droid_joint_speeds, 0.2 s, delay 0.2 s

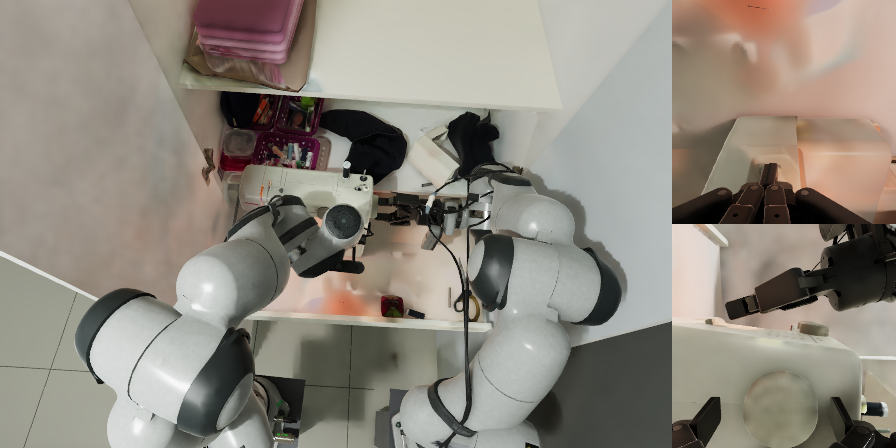R joints -12 30 2 -121 79 86 118, 517 -44 200, -3 100 -2, -1 2 100, 90. L joints -51 -8 28 -153 30 159 131, 437 40 146, 28 1 -96, 1 100 1, 0. Camera 7 35 1168, 42 2 -91, 9 -100 2

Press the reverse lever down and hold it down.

[0.05, -0.01, -0.06, -0.01, 0.04, -0.03, 0.01, 0.00, -0.01, 0.00, 0.01, 0.00, 0.00, 0.00, 0.00, 1.00]
